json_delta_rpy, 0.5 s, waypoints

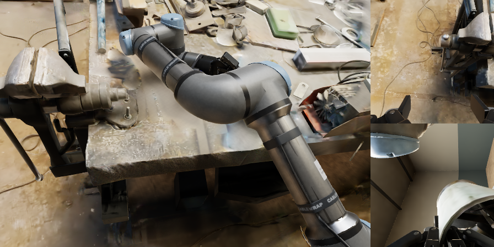R 579 -448 140, -68 -68 29, -20 -21 -96, 5. L 375 366 369, 46 -3 -89, 1 -100 3, 87. Camera 76 0 699, 52 -28 -81, -29 -95 14

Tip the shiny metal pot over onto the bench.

{"right": {"position": {"x": 2.3, "y": 2.9, "z": 28.5}, "rotation": {"roll": -4.6, "pitch": 5.0, "yaw": -0.1}, "grip": 0.00}}
